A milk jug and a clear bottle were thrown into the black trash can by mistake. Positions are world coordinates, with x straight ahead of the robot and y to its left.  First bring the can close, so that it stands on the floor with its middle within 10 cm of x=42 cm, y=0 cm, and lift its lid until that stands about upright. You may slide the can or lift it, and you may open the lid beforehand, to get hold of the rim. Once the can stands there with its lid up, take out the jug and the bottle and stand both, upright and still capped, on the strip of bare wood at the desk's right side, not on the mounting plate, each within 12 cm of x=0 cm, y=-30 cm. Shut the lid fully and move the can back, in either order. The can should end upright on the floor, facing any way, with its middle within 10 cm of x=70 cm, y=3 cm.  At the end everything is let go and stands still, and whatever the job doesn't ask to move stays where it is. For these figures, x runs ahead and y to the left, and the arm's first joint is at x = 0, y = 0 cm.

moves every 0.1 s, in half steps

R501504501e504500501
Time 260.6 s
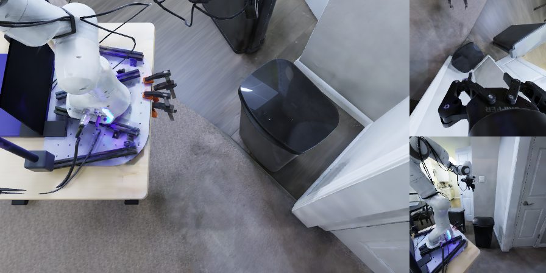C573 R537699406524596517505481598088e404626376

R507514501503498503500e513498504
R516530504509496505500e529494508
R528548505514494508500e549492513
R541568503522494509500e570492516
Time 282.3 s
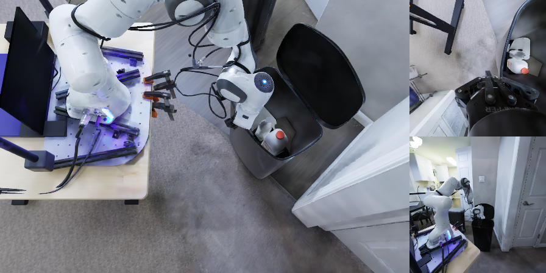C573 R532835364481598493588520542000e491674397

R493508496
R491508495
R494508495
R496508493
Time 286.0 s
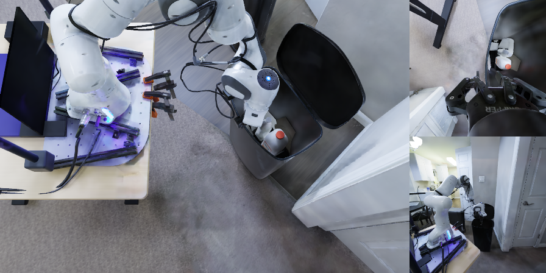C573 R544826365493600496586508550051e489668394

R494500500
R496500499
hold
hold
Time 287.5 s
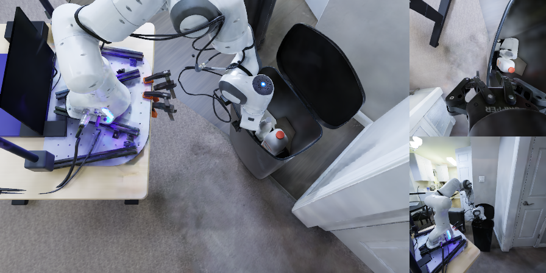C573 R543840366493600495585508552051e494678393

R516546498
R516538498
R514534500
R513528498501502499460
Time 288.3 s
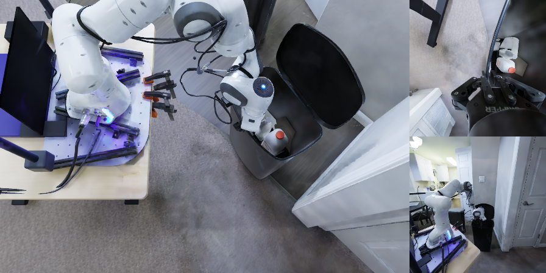C573 R544844366494600495585508552021e495682393

R506516497500502500479
R500510494500500500487
R496512496499502501487
R496512496499502501487
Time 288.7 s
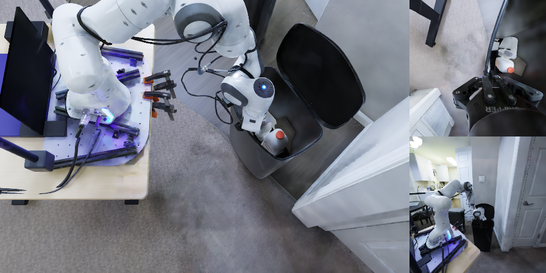C573 R545844366495600496585507552013e496683393

R496512496
R496512496
R496512496
R496512496
R491504495499502504490
R489498495496502507490
R484490493495502509490
R481482494493502513490
R480478492493502513490
R478476491492502514490
R477476492492502512490
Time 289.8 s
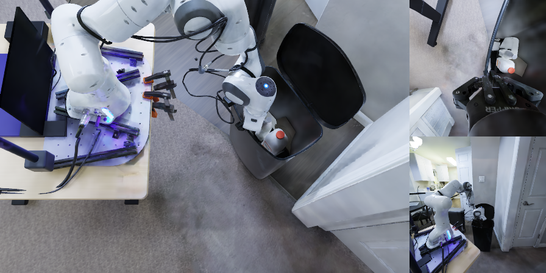C573 R546844366493600495585509553013e495683395

R476476491493502510490
R477476489493502510490
R477476489495502509490
R477476489495502509490
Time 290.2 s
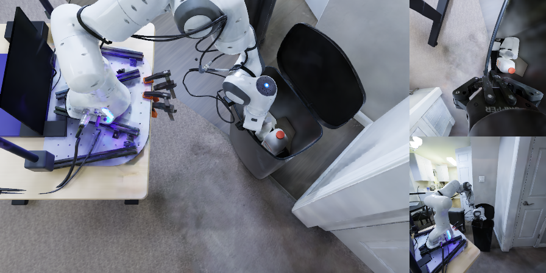C573 R545844366492600494585510553014e495683396

R477476489495502509490
R478478491495502509490
R481478491496502507490
R487482493
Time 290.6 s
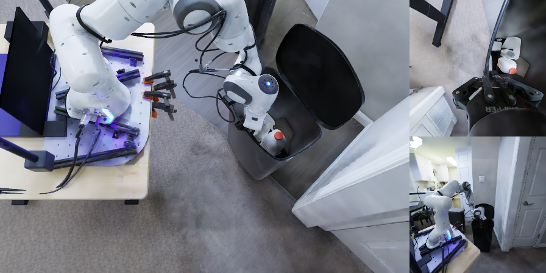C573 R544843366489599492584514552014e494683398

R489484495
R491484497
R496486499
R499486501
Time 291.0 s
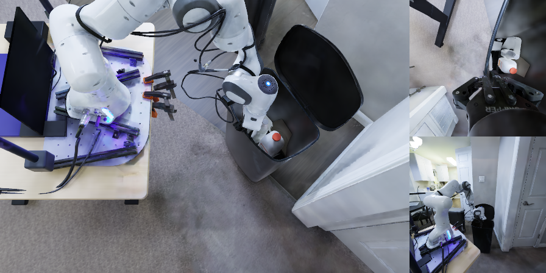C573 R542842364487599491584515552014e494682398

R504490504
R507492507
R509496505
R509498505
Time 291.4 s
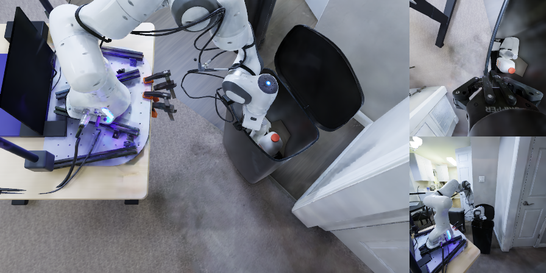C573 R542841365487599492584515551013e494681398

R507502504
R506502503
R504504504
R504504504
R503504503
R504504501
R504504501
R504504501
R504504501
R503504503
R489498500500502500490
R473494497500506500490
R449486490497510506490
R423478485495514509490
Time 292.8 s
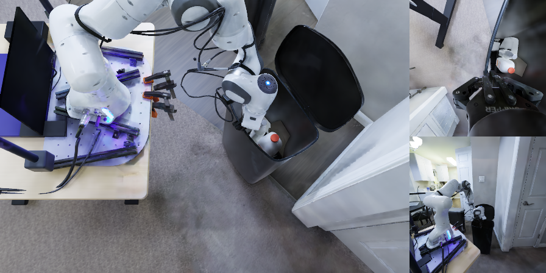C573 R541841365487599492585515550013e493680398

R403470480493516513490
R390464477493518513490
R387466474493518510490
R392470475496516507490
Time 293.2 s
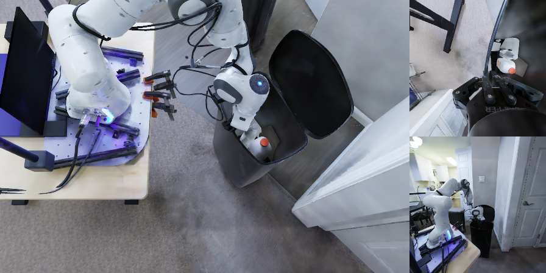C573 R531839363482598491588520544014e492677400

R413476479496512504490
R427480481496510502490
R439486484497508500490
R446488485499506499490
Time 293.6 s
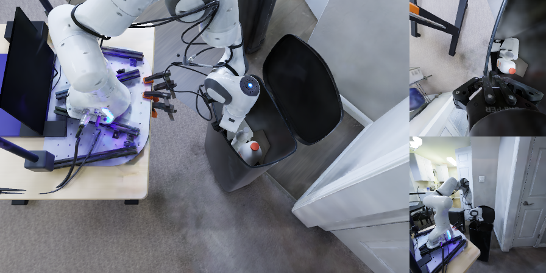C573 R520838361479597491590523538014e490674400

R451490485
R457490484499504499490
R463490484
R471496484
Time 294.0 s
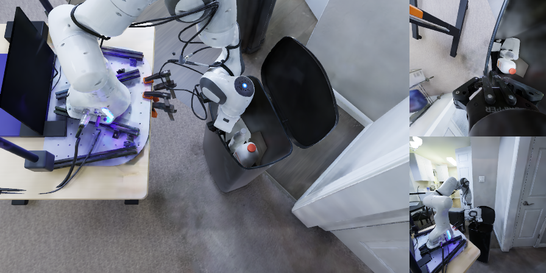C573 R516838361479597491590523536014e490673400

R477502487
R481508485
R483510486
R483510486
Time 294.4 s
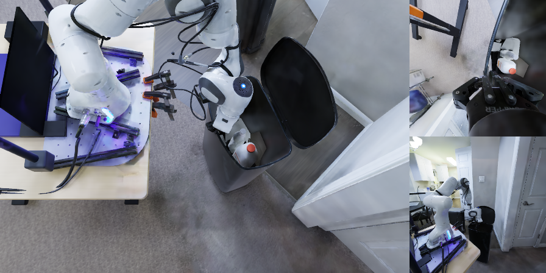C573 R515838361479597491591522536014e490673399

R484510488
R484510488
R484510488
R484510488
R486510489
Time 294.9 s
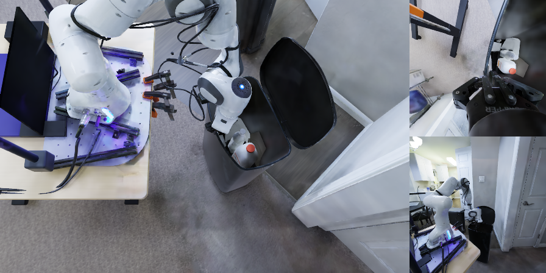C573 R514838360480598491591522536014e491673398

R490508490
R496508493
R498506496
R500506497
R500506497
R501506496
R501506496
R501506496
R501506496
R501506496
R501506496
R503506497
R503504497
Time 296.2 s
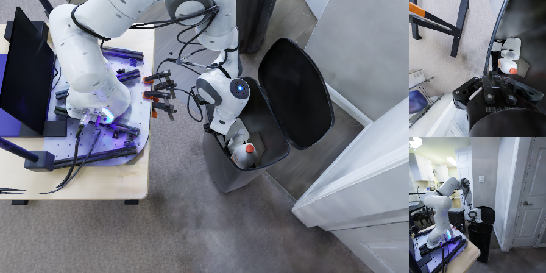C573 R513839360480598491591522536014e491673397

R503504497
R493508493500500497490
R480512489501500496490
R466518484503500491490
R456524480504500490490
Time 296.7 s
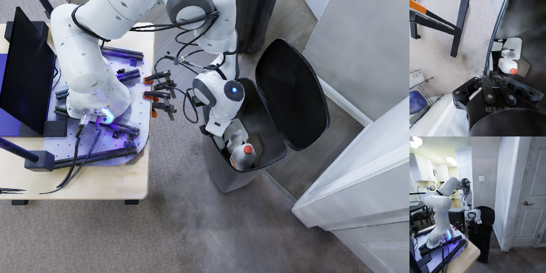C573 R508840358482598491591520536014e492674393

R454526482507500487490
R457526482507500487490
R467524485507500487490
R476522491507500487490
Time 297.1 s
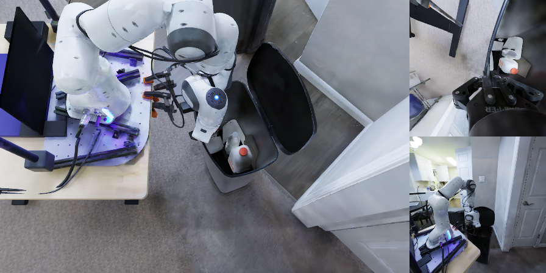C573 R500843354488599493592514537014e495675375

R486520500507500493490
R493518507504500496490
R500516514504500498537
R503516520503500500537
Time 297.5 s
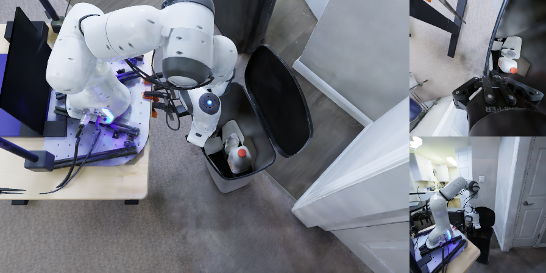C573 R498843352490599495592511536018e495676362

R503516520503500500537
R508510515501500499528
R512466511500500497520
R513422504500500497511
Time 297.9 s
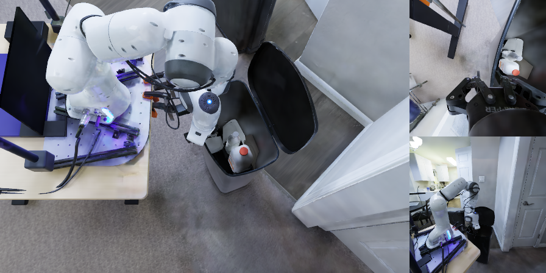C573 R498845354489599495592512537050e495677364

R521386506500490497500
R529360516503480497500
R544368535506468497500
R550386549506458497500
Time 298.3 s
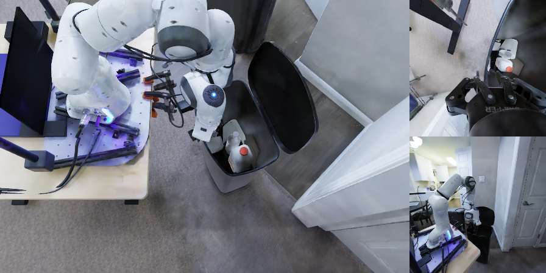C573 R503833354491599494588511545051e490666375

R548410554507452498500
R544428550507448498500
R542436543507448498500
R544438538508448500500
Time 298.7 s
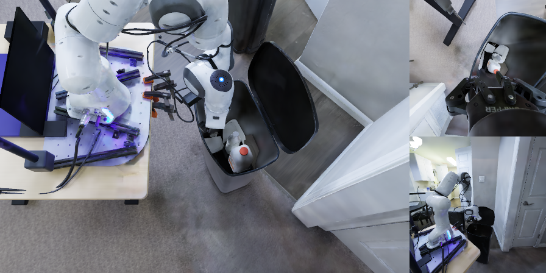C573 R512825362495600493575508566051e485659386

R544440535508452500500
R541442535508456500500
R535448533507462498500
R523458525506472500500
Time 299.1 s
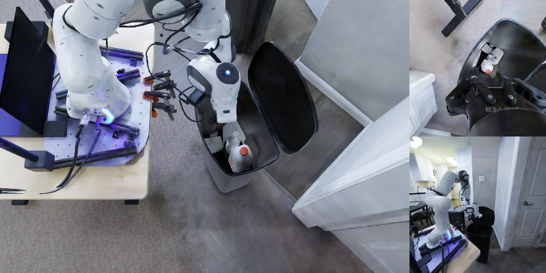C573 R517821365497600494561507579051e482655389

R521462522506478500500
R518464519504480501500
R518464519506480500500
R519464521506480500500
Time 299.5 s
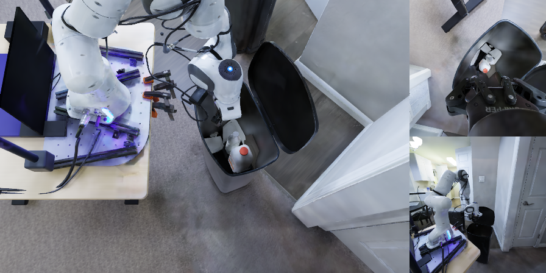C573 R520819367498600494553506584051e481654390

R519466521507482501500
R519466521507482501500
R519466518504482501500
R513468515504486501500
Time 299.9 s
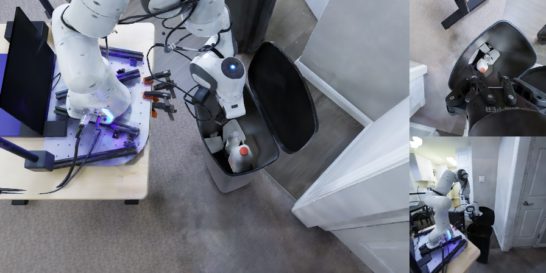C573 R522818369498600495547505588051e480653390

R509470514504490501500
R505472513504494501500
R505474510504496501500
R503474508504496501500
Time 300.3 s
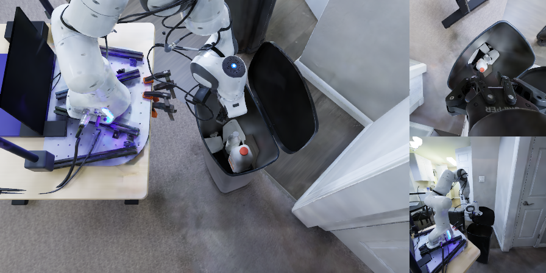C573 R523817369498600495546505589051e479653391

R503476508
R500482506
R497490503
R492498500
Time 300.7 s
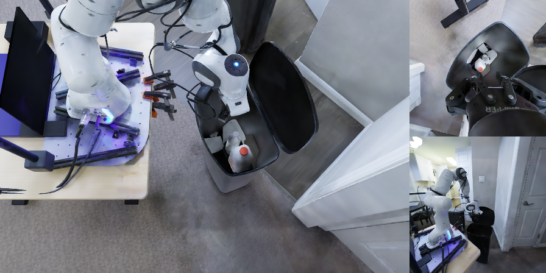C573 R524814371498600497544503589051e477650391

R491502497
R493502499
hold
hold
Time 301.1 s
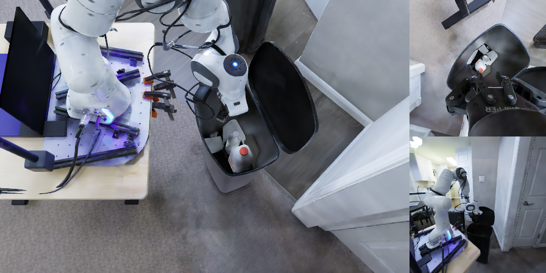C573 R523814370497600497544504590051e477650391

hold
R503500497
R503500497
R503500497
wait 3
R513526504500492500500
R523552508500486500500
R533576512500480500500
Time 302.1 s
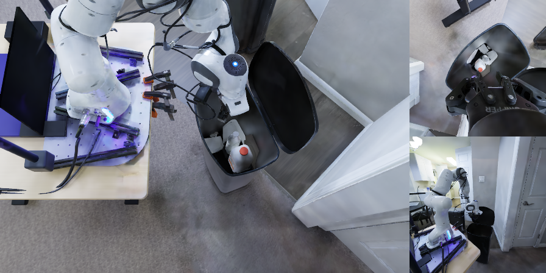C573 R524815371498600496541504591051e478652391

R540596513501480501500
R543608510501480501500
R546614510501480501500
R543616510501480501500
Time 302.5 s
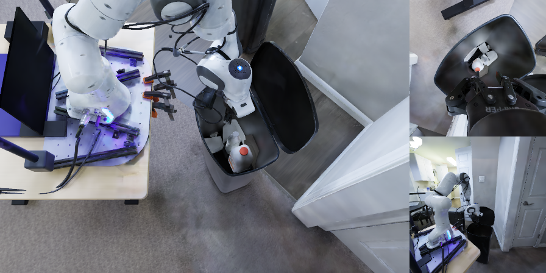C573 R528826373498600496530505595051e486661391

R543616513501482501500
R540616513503484500500
R537618513503484500500
R534618510503486500500
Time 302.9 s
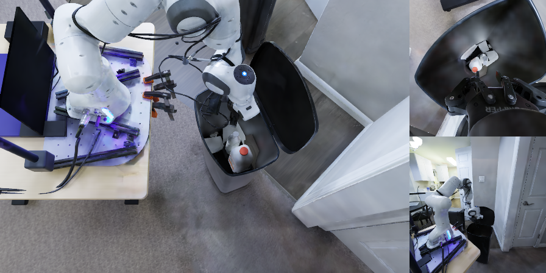C573 R532838374498600495522505597051e492672391

R531620510503488500500
R529620510504492498500
R526620511506492500500
R523622511506494500500
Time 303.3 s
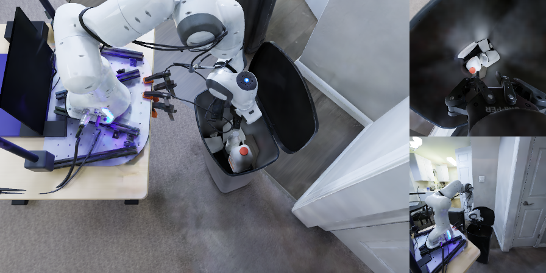C573 R535851375498600495516505599051e497685391

R521622506
R517596508
R512590508
R510584510
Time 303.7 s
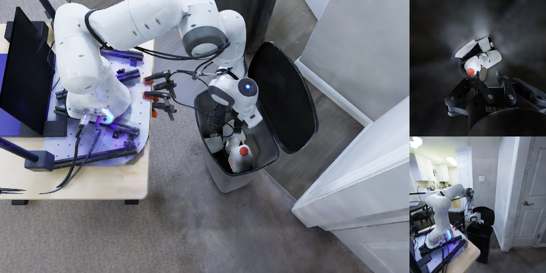C573 R538863374497600495514505599051e499697391

R509580508
R506566508
R503562508
R503558508
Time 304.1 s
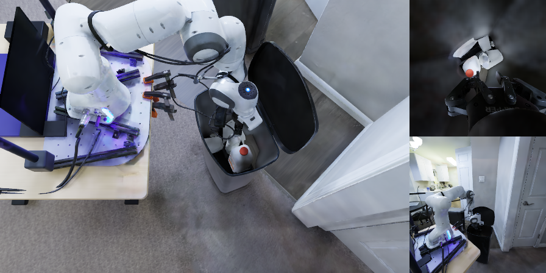C573 R539870375498600495513505599051e500704391

R502556507
R500552508
R499550507
R497548509
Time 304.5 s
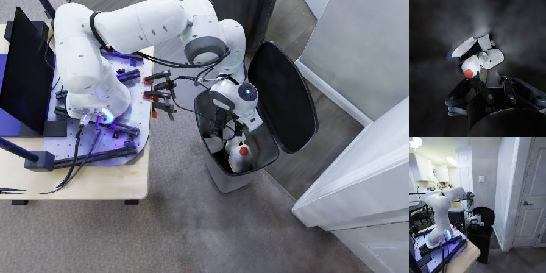C573 R539873375498600495513505599051e500708391

R496548507
R496546507
R495540506
R493534507
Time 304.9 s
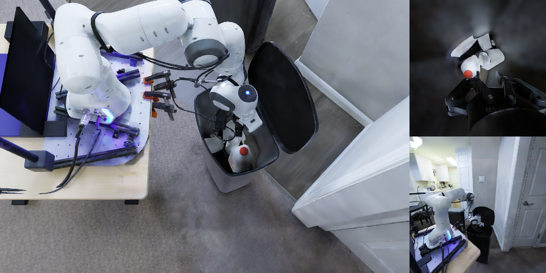C573 R540876375498600495513505599051e500711391

R493530507
R493526507
R493526507504504501500
R492526506504504501500
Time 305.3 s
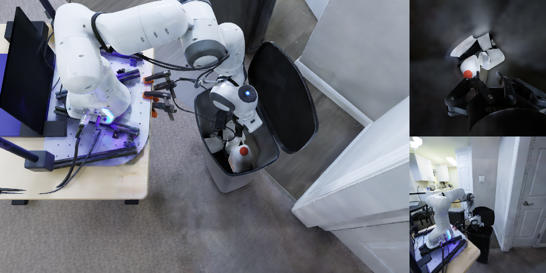C573 R540877375498600495513505599051e500712390

R492522506
R495516506
R499508504
hold
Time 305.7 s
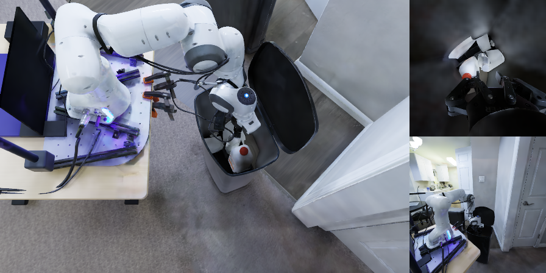C573 R539880375498600497515504599051e500714389

hold
hold
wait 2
R499496499
hold
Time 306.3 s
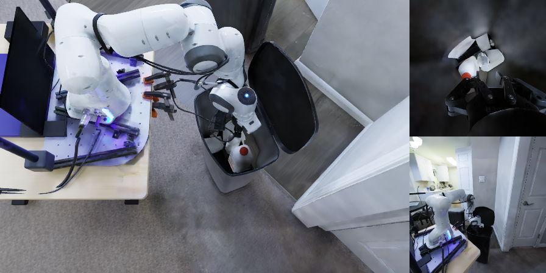C573 R539880376498600497515503599051e500714389

hold
hold
hold
R497522500
R497546497
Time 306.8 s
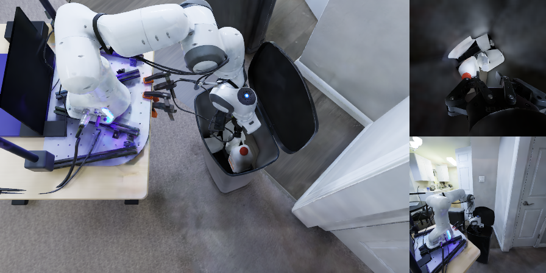C573 R539880376498600497515503599051e499715389

R496570496
R497588494
R501590493
R504588493
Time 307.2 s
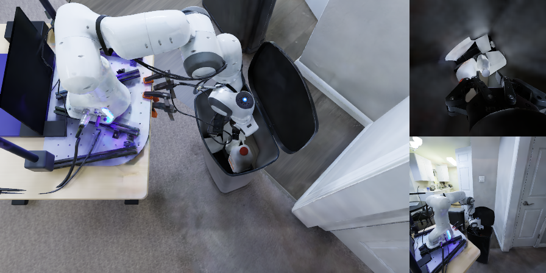C573 R537890376497600498514503599051e498723389

R510570493
R511554491
R512538493
R511526494
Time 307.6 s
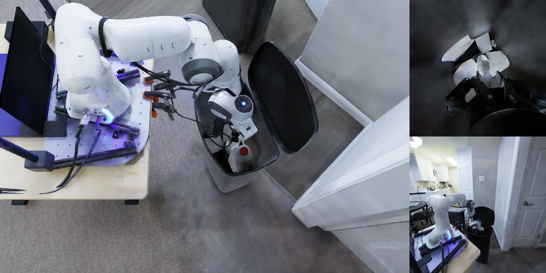C573 R538896376498600498514502599051e496730388

R508518494497502500460
R505514494497502500460
R503512494497502500460
R501512493497502500461
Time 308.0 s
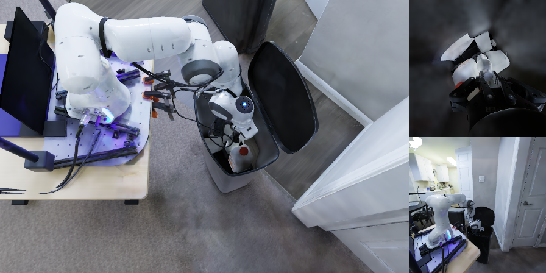C573 R539897376498600498514502599028e496731388

R500510494497502500470
R498510496497502500475
R497510494497500500475
R496510496497500500475
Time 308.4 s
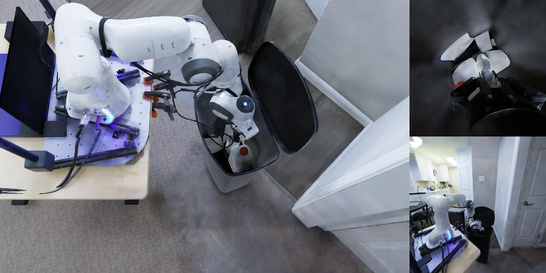C573 R539897376498600498514503599025e496732389

R494510495
R494510495
R493510493
R493510493
R493488493
R494466495
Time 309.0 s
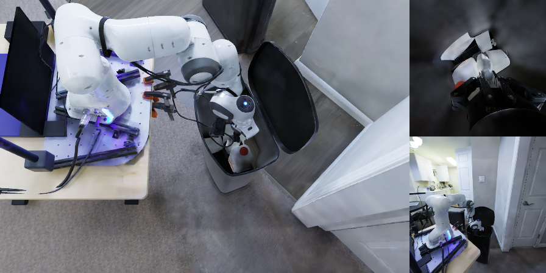C573 R539897376498600497514503599025e496732389

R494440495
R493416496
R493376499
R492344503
